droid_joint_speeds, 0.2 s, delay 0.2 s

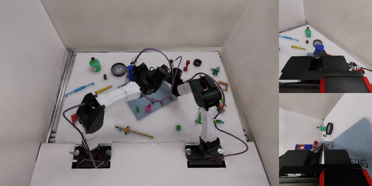R joints 20 125 62 57 -26 70, 475 -19 103, 68 73 -10, 15 -27 -95, 2. L joints -53 106 89 -24 -83 -59, 389 63 262, 85 52 -9, 52 -80 31, 0. Camera -169 41 950, 50 1 -87, -1 -100 -1

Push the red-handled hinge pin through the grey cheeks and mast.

[-0.11, 0.19, 0.43, -0.19, -0.59, -0.47, 0.98, 0.00, 0.00, 0.00, 0.00, 0.00, 0.00, 1.00]
